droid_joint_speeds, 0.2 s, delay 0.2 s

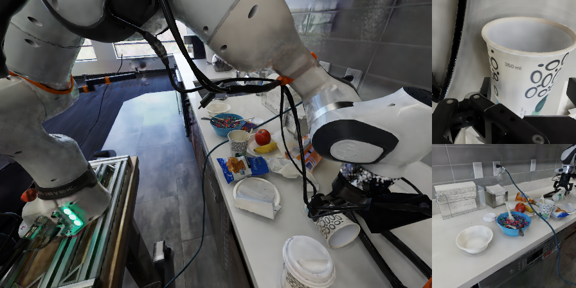R joints -20 46 0 -86 11 128 -118, 661 -210 55, -1 16 -99, -100 0 1, 86. Camera 315 -445 496, 17 81 -55, 97 -23 -3

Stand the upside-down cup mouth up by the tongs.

[-0.01, 0.07, -0.01, 0.07, 0.01, -0.01, -0.02, 0.12]
